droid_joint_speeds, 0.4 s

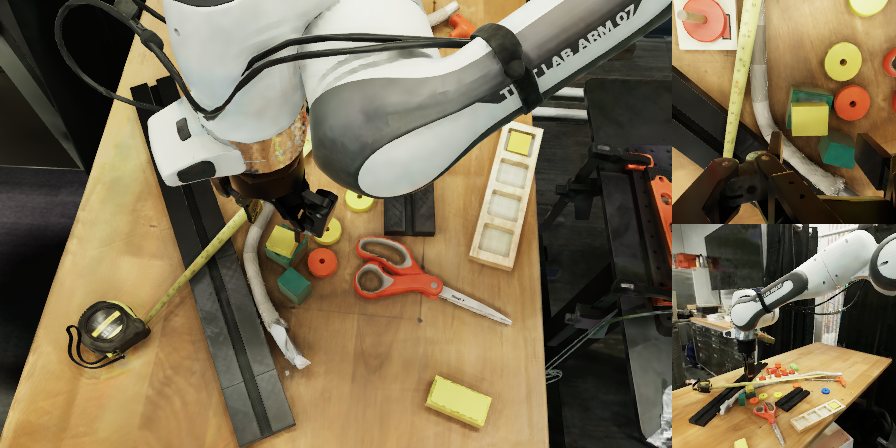R joints 6 30 9 -90 -4 118 -54, 671 162 92, -1 0 -100, -93 36 1, 52. Camera 574 450 685, 5 -44 -90, -100 -8 -1

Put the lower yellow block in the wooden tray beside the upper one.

[-0.02, 0.06, 0.01, -0.05, -0.02, 0.11, -0.08, 0.36]
